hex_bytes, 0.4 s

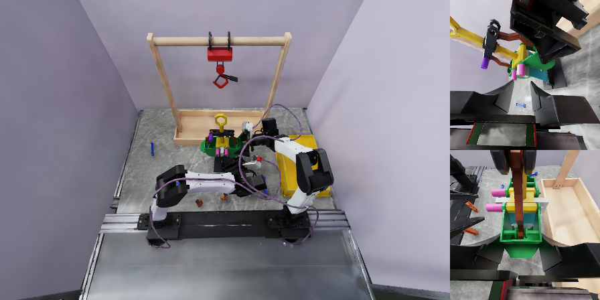R 61 807 519, -96 27 5, 5 0 100, 70. L 15 774 424, -17 16 97, 60 80 -3, 41. Camera 968, 0 85 53, 100 0 0

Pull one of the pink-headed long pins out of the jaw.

800800800800800800AAE8137E985B8078067EE846
